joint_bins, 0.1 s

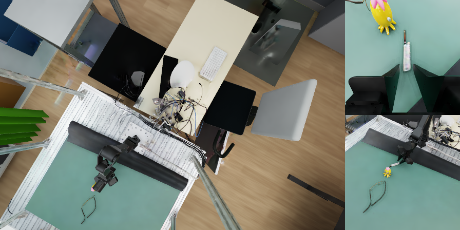R joints -158 86 33 -8 16 24, 74 -304 29, -7 -53 -84, -99 11 1, 30. Camera 42 332 969, -4 3 -100, 58 81 0

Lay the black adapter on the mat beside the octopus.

131 107 137 97 129 129 90
